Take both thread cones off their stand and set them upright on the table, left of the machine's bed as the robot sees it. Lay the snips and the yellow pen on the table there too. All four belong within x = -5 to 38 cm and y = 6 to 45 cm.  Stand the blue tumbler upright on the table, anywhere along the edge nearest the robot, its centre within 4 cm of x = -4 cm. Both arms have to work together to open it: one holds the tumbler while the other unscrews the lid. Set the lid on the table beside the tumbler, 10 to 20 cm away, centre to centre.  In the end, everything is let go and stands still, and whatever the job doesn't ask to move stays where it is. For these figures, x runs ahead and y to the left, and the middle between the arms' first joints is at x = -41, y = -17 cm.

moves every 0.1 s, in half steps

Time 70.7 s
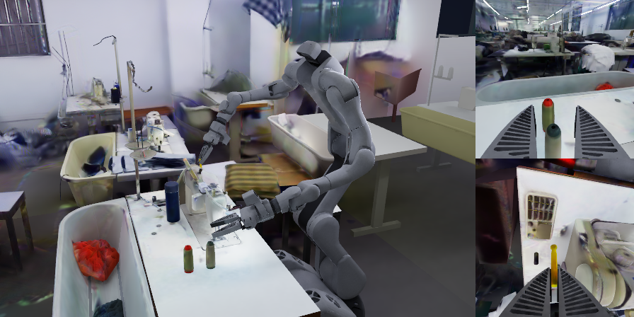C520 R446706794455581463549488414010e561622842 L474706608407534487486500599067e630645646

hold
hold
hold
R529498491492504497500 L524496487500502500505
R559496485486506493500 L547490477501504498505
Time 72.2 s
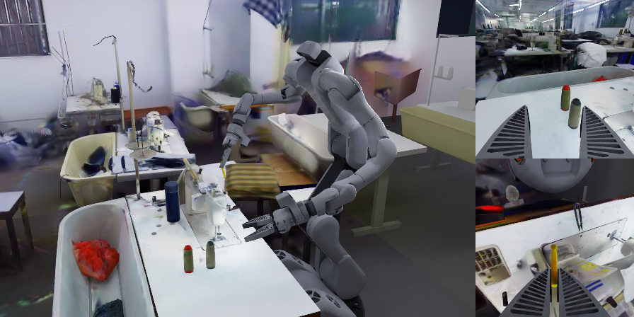C520 R477705775468578447526453416010e579627838 L507699591407536494494500600088e650631642

R534504431489508483500 L563492474501504498506
R528504429489508483500e484506498 L560492475501504498506
R524504428490506481500e479498505 L558492476
R523508438492506482500 L555492478498504499505
R521506437492508482500 L553494479500506500505
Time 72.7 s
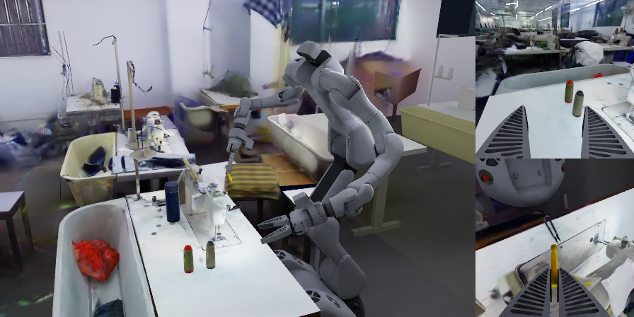C520 R486707757477577441511442419010e576630836 L521696585407537497497500600096e655625641

R520504433492508482500 L551492476
R520504433491508484500 L544494480499504497500
R518504432489508483500 L535496485
R521504431490508481500e486512491 L532494488
R518504434492510482500e487512489 L520496492
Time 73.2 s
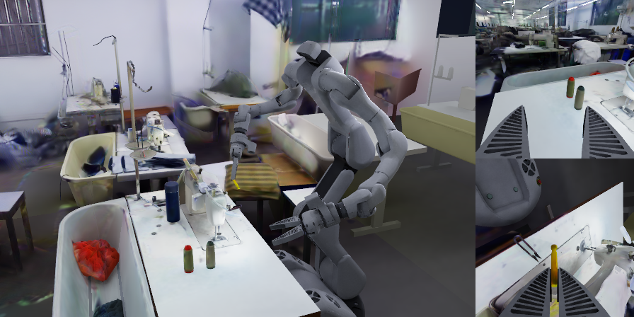C520 R493708740486575436495435425010e573634832 L531695580407538499499500600097e657622639

R518504434491510484500 L507500498
R521502431489510483500
R520502428490510481500
R520504428492512482500
R517504430492512482500
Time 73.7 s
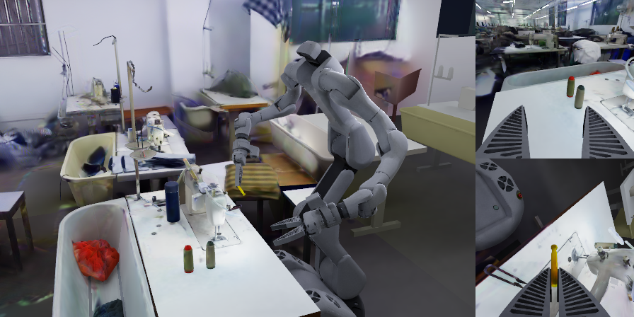C520 R500710723493572431477432431010e572639826 L531695580407538499499500600097e658622639

R521502427490514479500
R516504427492516480500
R516504427492516480500
R519502426492516480500
R519504426492518480500
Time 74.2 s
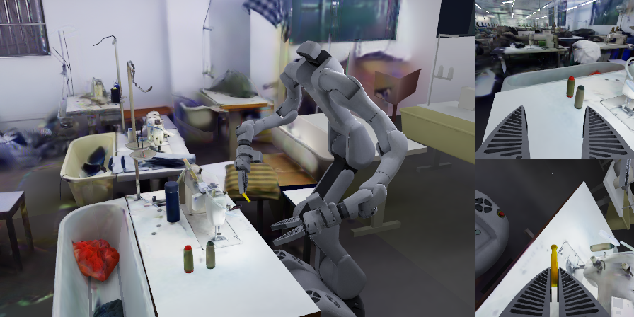C520 R505712705496569428456434439010e575646815 L531695580407538499499500600097e658622639

R518504428492518480500
R516506427495520479500
R516508427498522478500
R513508436498520482500e519514454
R511506436498520482500e520512452
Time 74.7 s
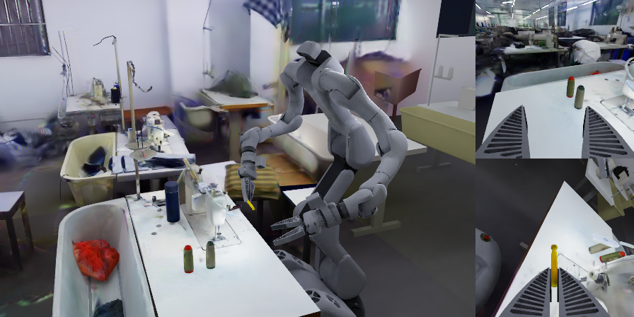C520 R510714688496567426435442451010e581650802 L531695580407538499499501600097e657622639

R510510433499522480500
R511508440498520482500
R511508440499520480500
R515512435499522478500
R511508440498520482500
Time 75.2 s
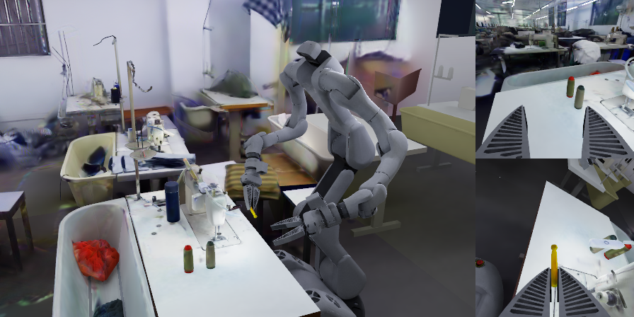C520 R514717673495567426419454464010e586652788 L531695580407538499499500600097e657622639

R513508441498520482500
R514512433499522478500
R514508439501520481500
R509506440500520483500e510494448
R512510432499522480500e511490442
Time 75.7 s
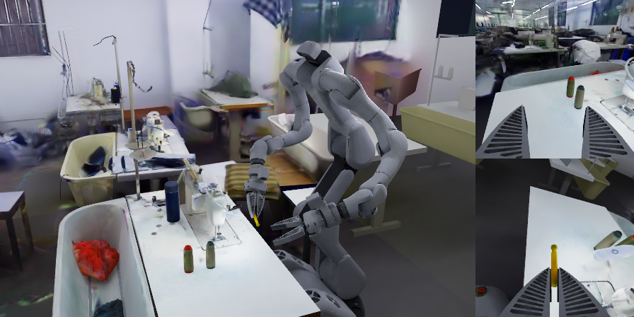C520 R518719658493568427407469480010e591650774 L531695580407538499499500600097e657622639

R511510442500520483500
R511508440500520483500
R511512434498520482500
R512512432498520482500
R510514431499518485500e487490455
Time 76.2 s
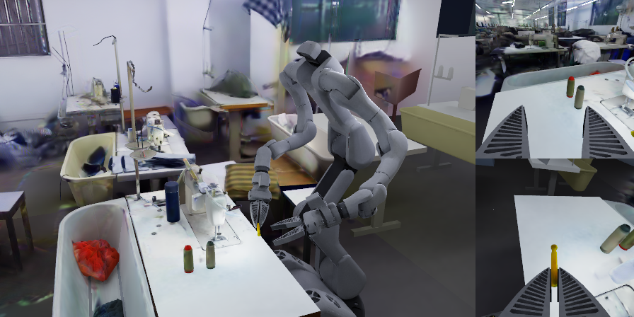C520 R521723643491568427401484497010e592646759 L531695580407538499499500600097e657622639

R510516427499518485500e477492459
R504522431499518485500
R503524429498516489500
R504522425499514491500
R501524428499514491500e460490458
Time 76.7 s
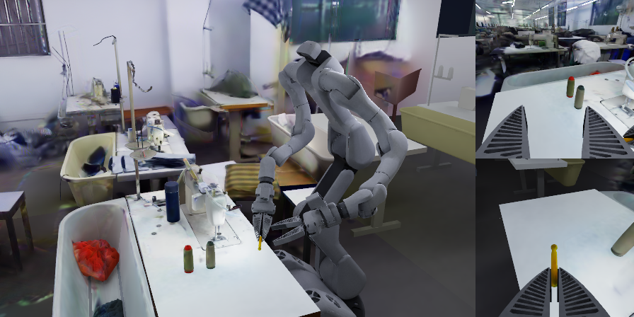C520 R523729625488568428401496512010e587642747 L531695580407538499499500600097e657622639

R499524427498514493500e452492461
R489534436501512496500
R495520451501508498500
R496520452499506497500
R498538452497508497500e434490470
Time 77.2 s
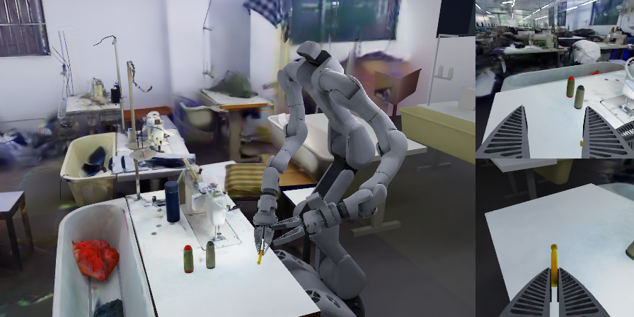C520 R524737611485569429402501522010e577639737 L531695580407538499499500600097e657622639

R495542468
R483540489
R491524495
R493510495
R497502497502500501521
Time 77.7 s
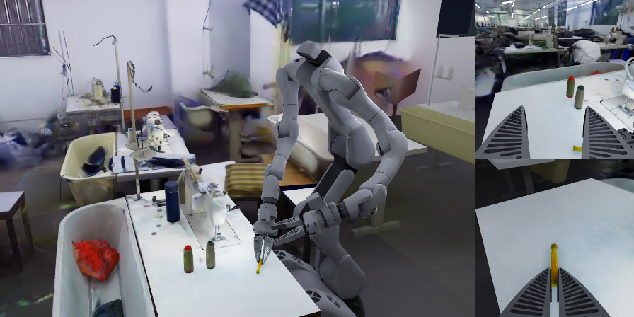C520 R522744609484569429403501523013e568637733 L531695580407538499499500600097e657622639

R501500498502500501521e492504505
R500500500500500500515e493506506
R492504505
R495502502
R496500500
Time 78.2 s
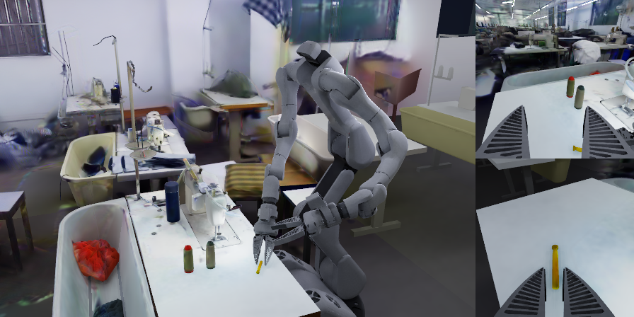C520 R523744608484569429403501523029e567638734 L531695580407538499499500600097e657622639

R497502501
R500478511
R504458518
R512470519
R514482520e507526539
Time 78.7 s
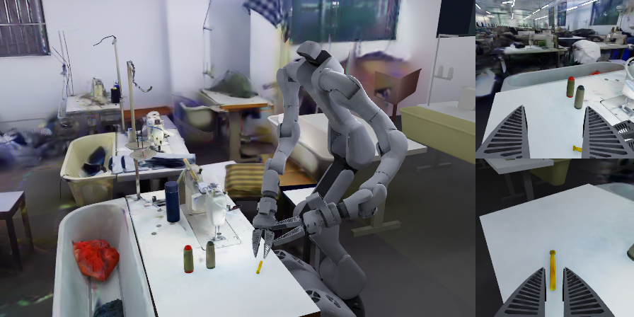C520 R523737610484568429403501523029e571642740 L531695580407538499499500600097e657622639

R511480517e499524538
R498480518
R500480513
R511486510
R512492509
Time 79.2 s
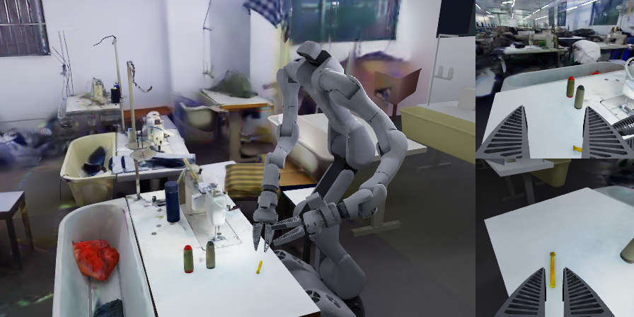C520 R522731613484568429403501523029e571645746 L531695580407538499499500600097e657622639

R510494508e491510518
R510494508e487512519
R497494509
R498492506
R504492501
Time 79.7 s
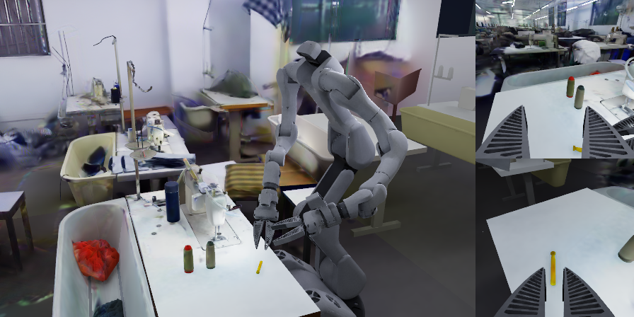C520 R523729614483569429403501523029e570647748 L531695580407538499499500600097e657622639

R506496502
R508500501
R508502501
R510502502
R508502501
R508504501
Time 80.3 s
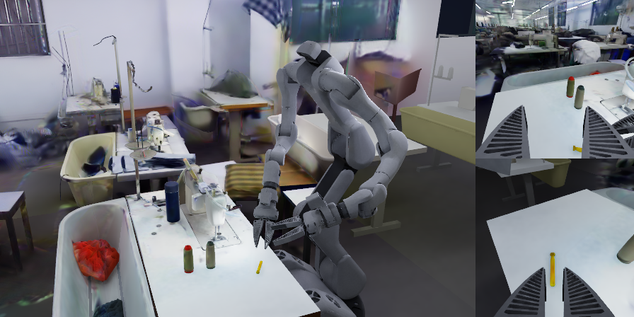C520 R523728614483568429403500523029e570647749 L531695580407538499499500600097e657622639

R508504501
R506502500
R504502501
hold
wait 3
R498500529
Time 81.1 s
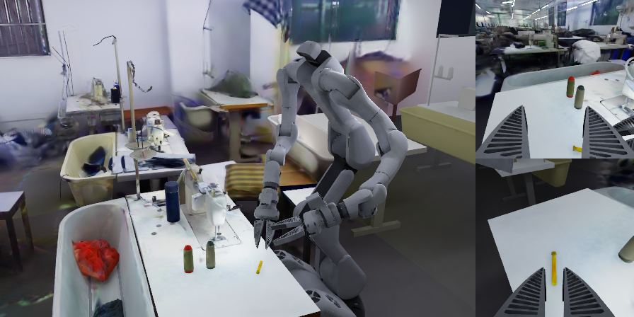C520 R524729615484569429403501523029e571648750 L531695580407538499499500600097e657622639

R495498560
R493502549
R490504552501502503505
R485500563499504502505
R486504580
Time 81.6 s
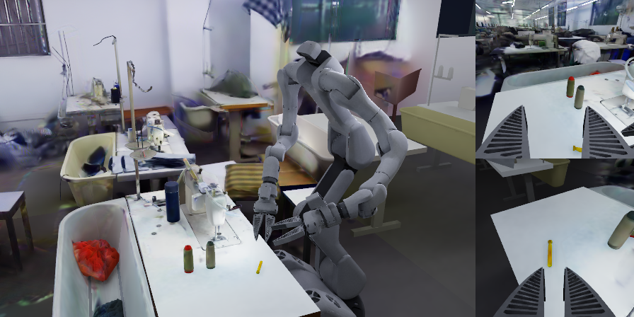C520 R523728628484568428403501523032e573652762 L531695580407538499499500600097e657622639

R485504582501504503505
R485502582
R485502582
R485502582
R487502581500504500500
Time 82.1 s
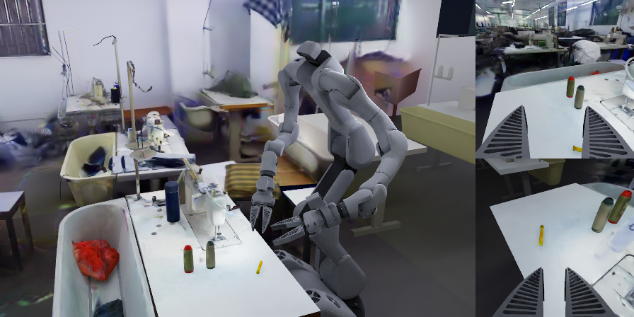C520 R520728647482568429403500525036e577654779 L531695580407538499499500600097e657622639

R489502581
R493502578500502500506
R491500578499502502506
R491500578
R493500578
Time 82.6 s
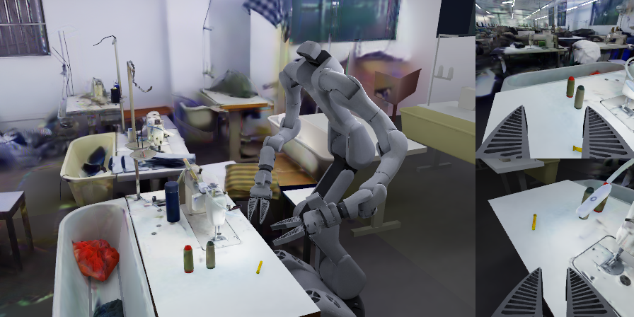C520 R518728666480568429404500527040e581652795 L531695580407538499499500600097e657622639

R491498578500502500500
R491498576
R494498574499504502506
R493500576499504502506
R495500577
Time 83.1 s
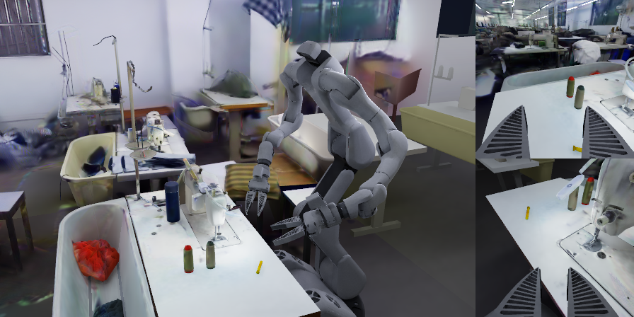C520 R516727685478567429404500530044e585647809 L531695580407538499499500600097e657622639

R493500576500504500500
R491500576500508500500
R492502574500508500500
R490504575499512502505
R488504574499514502505
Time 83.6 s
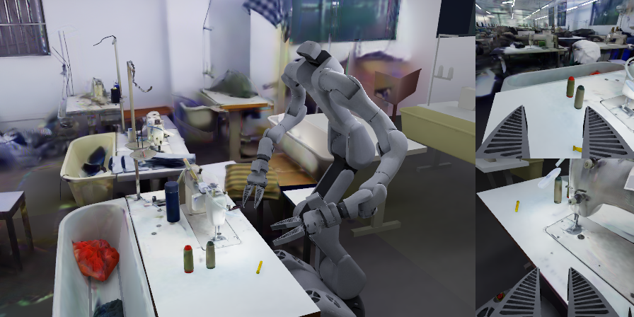C520 R513727703472567431407500537047e591640820 L531695580407538499499500600097e657622639

R490506573498516499500
R486508574498520499500
R483512575499526502500
R485512571499526502500
R483512568498528499500
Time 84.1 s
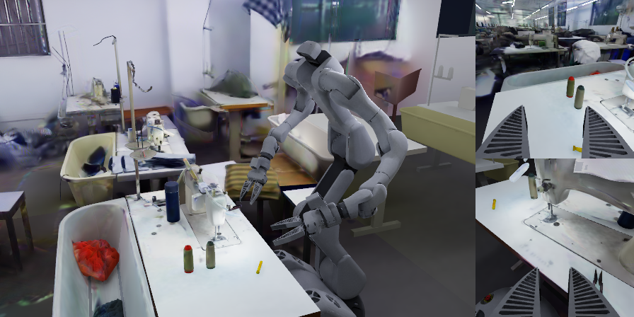C520 R508729721459565436416500554048e601632823 L531695580407538499499500600097e657622639

R478512566498532499500
R478512560500530500500e550486474
R481510551499526502500
R482508542499522502500
R487504529501512503500
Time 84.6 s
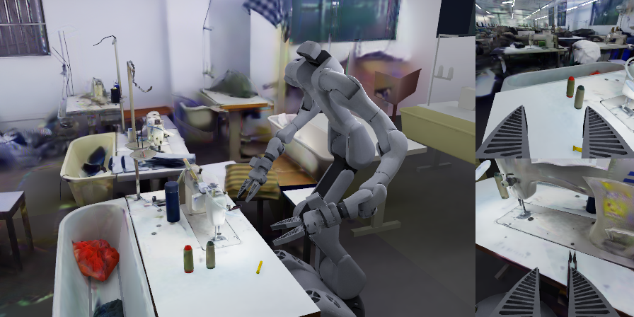C520 R505732733447565446429501571048e611629818 L531695580407538499499500600097e657622639

R487502525501510503500
R487502525499512502500
R487502525499512502500
R488502521500510500500
R489502517500508500500
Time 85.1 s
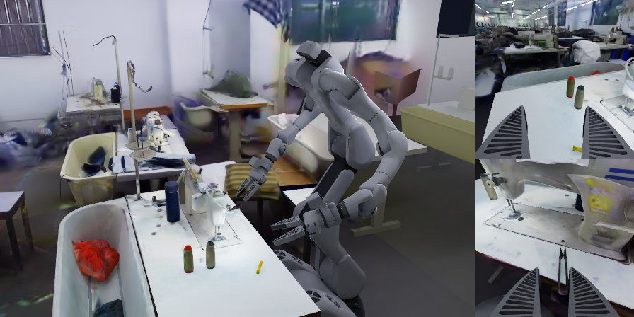C520 R503733737442565450435501576048e613629817 L531695580407538499499500600097e657622639

R490502516501506503500
R489500517501506503500
R490500516499506502500
R490500516500508500500
R491500512
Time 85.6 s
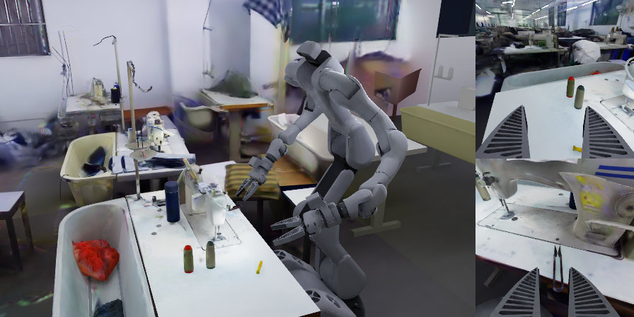C520 R502733739440565452438501579048e614629815 L531695580407538499499500600097e657622639

R493498508
R492498505
R493498506
R494498504
R497498503
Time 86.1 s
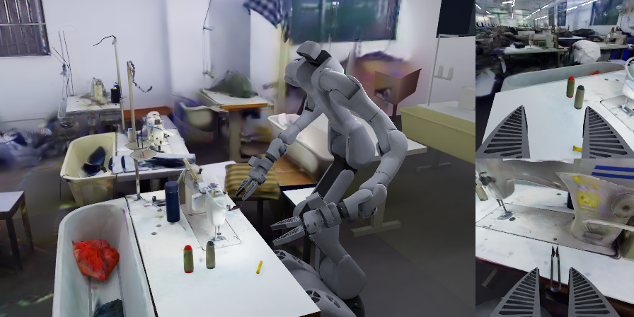C520 R501733740440565453439501579048e614629815 L531695580407538499499500600097e657622639

hold
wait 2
R484514490
R471526481
R459534468
R452534463
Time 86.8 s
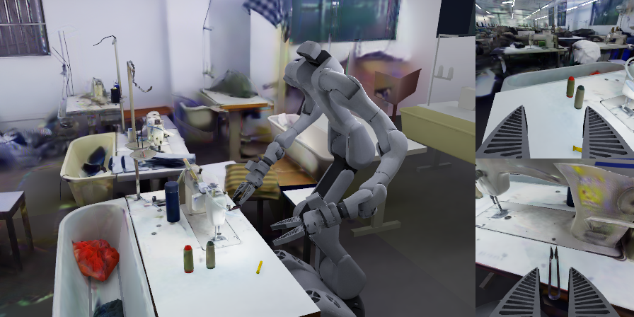C520 R496739737440565454440501580048e610634812 L531695580407538499499500600097e657622639

R455530466
R460524470
R474516478
R486510486
R495508492
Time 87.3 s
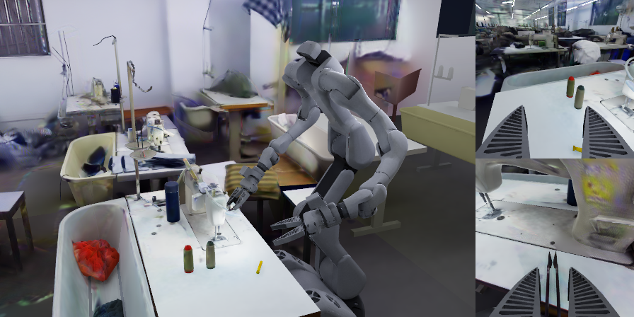C520 R490744733440565454440501580048e605640807 L531695580407538499499500600097e657622639

R498506493
R498500493501498503460
R498498493501498503460
R498498493499498502470
R498498495499498502489
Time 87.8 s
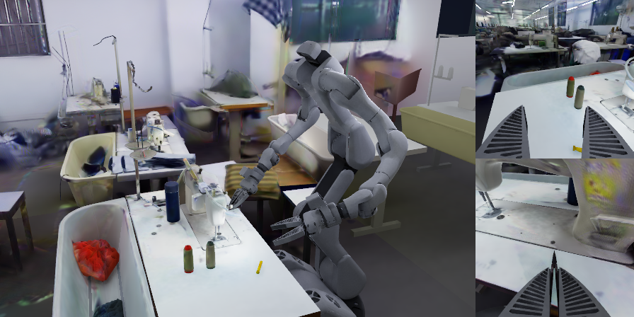C520 R490744733439565454440501580011e604640807 L531695580407538499499500600097e657622639

R498498495499498502490
R498498495502498501490
R502470494
R505440493
R521420484
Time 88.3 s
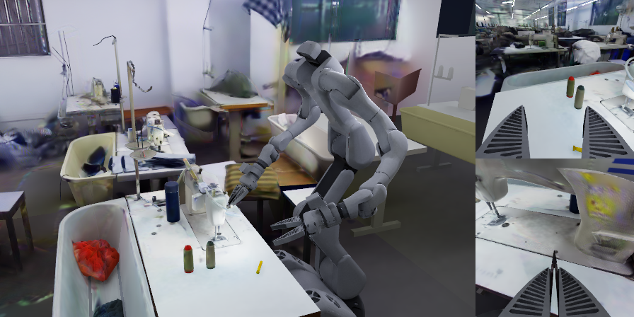C520 R490736730439564453439500579011e606639808 L531695580407538499499500600097e657622639

R538414471
R531448479
R517486495
R507504505
R505502504
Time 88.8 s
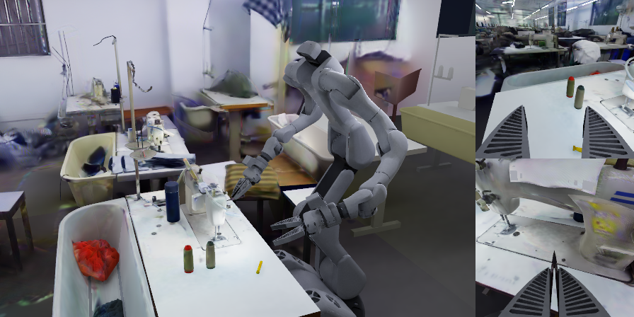C520 R494727727439564453439500579011e610635810 L531695580407538499499500600097e657622639

R503502503
hold
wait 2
R506500477500484500490
R513500454500466500490
R511498442499458502490
